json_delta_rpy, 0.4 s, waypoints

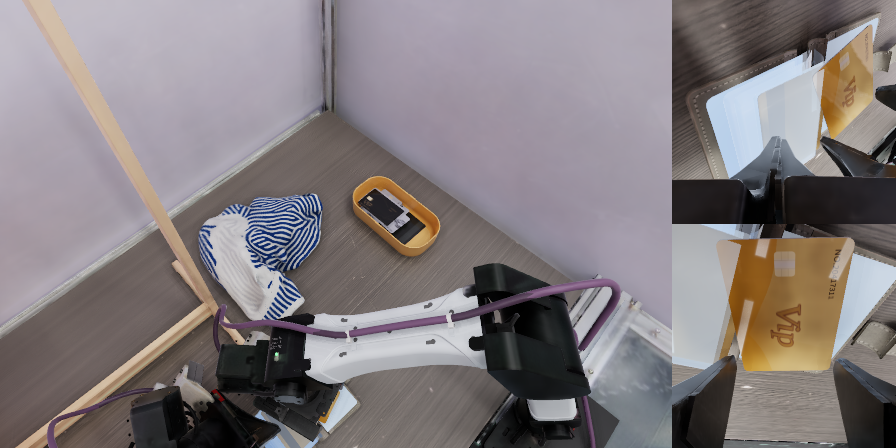R 252 -76 34, 5 -5 -100, 29 -96 6, 62. L 287 9 31, 7 -67 -74, -7 -74 67, 0. Camera 148 6 759, 38 -39 -84, -71 -70 0

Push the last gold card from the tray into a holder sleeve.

{"right": {"position": {"x": 0.9, "y": 0.8, "z": 17.0}, "rotation": {"roll": 0.5, "pitch": -0.5, "yaw": 0.2}, "grip": 0.70}, "left": {"position": {"x": -2.6, "y": 3.8, "z": -6.0}, "rotation": {"roll": 2.9, "pitch": 0.4, "yaw": 0.2}}}
